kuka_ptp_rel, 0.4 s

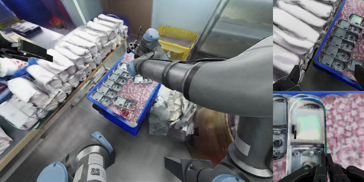R joints -55 -127 -87 -35 102 -28, 672 74 81, 17 37 -91, 91 -42 -1, 4. L joints -45 -55 -109 -86 70 40, 375 368 419, 47 0 -88, 1 -100 1, 88. Camera 129 6 654, 49 5 -87, 6 -100 -3

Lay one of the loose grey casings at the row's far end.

R: PTP_REL {A1 -1.55, A2 -8.06, A3 12.68, A4 -5.61, A5 1.71, A6 -4.40}
R: GRIP(0.1)
